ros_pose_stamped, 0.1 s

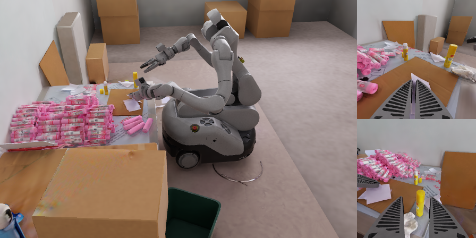R 448 -176 134, 87 29 -40, 32 -95 0, 67. L 542 67 71, 51 -73 -46, -81 -59 2, 8. Base. Camera 430 1846 1084, -9 -82 -56, -99 11 0
right_pose: {position: {x: 0.4484, y: -0.1756, z: 0.1341}, orientation: {x: -0.825, y: -0.133, z: -0.542, w: 0.089}}
right_gripper: {position: 0.0665}
left_pose: {position: {x: 0.5421, y: 0.0672, z: 0.0712}, orientation: {x: 0.763, y: -0.383, z: 0.459, w: 0.245}}
left_gripper: {position: 0.0080}
base: {forward: 0.0000, left: 0.0000, turn_left: 0.000}

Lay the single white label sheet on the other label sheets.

right_pose: {position: {x: 0.4750, y: -0.1648, z: 0.1325}, orientation: {x: -0.830, y: -0.124, z: -0.537, w: 0.083}}
right_gripper: {position: 0.0663}
left_pose: {position: {x: 0.5346, y: 0.0818, z: 0.0691}, orientation: {x: 0.733, y: -0.437, z: 0.442, w: 0.277}}
left_gripper: {position: 0.0000}
